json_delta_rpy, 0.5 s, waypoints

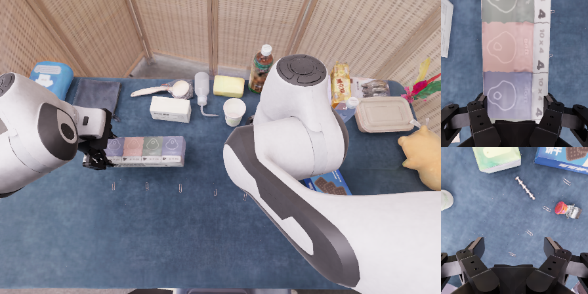R 496 -72 198, -3 0 -100, -81 -59 2, 81. L 481 339 130, 4 -22 -98, -99 -12 -1, 62. Camera 261 20 819, 36 2 -93, 11 -99 2

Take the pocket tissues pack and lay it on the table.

{"right": {"position": {"x": 5.9, "y": -30.0, "z": -9.5}, "rotation": {"roll": 0.1, "pitch": -1.5, "yaw": 14.0}, "grip": 0.35}, "left": {"position": {"x": 4.8, "y": 67.0, "z": -45.1}, "rotation": {"roll": 0.5, "pitch": 0.6, "yaw": -1.3}, "grip": 0.61}}
